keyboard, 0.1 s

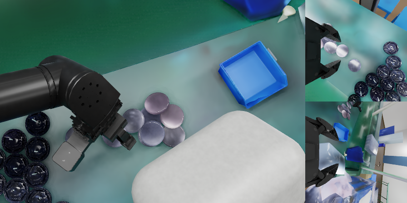R 443 875 269, -51 60 62, 77 -1 64, 92. L -97 1057 95, 3 99 -10, -80 8 60, 75. Camera 1091, 0 99 16, 100 0 0

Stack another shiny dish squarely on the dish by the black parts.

L> r1 w1
